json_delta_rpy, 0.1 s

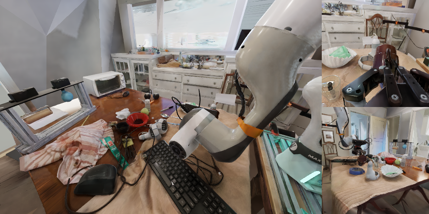R 395 -14 140, -13 -98 -17, -99 13 5, 9. Camera 360 544 498, 46 -73 -51, -85 -52 -2

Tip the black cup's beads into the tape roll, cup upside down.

{"arm": {"position": {"x": 9.6, "y": -4.3, "z": -3.1}, "rotation": {"roll": 0.0, "pitch": -0.1, "yaw": 4.1}, "grip": 0.00}}
